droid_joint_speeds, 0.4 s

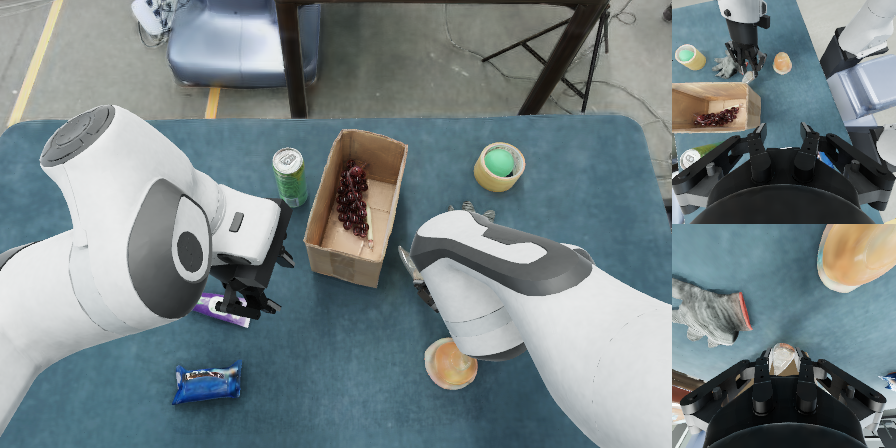R joints -12 16 23 -142 66 167 23, 500 -163 75, 26 35 -90, -83 56 -2, 35. L joints 32 -19 -42 -139 -40 117 69, 419 79 266, -8 -38 -92, -98 20 1, 54. Camera 255 -7 871, 39 2 -92, 6 -100 0

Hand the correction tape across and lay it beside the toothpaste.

[-0.01, -0.45, -0.06, -0.08, -0.47, -0.35, 0.53, 1.00, -0.02, 0.00, 0.01, -0.01, 0.01, 0.01, -0.01, 0.36]
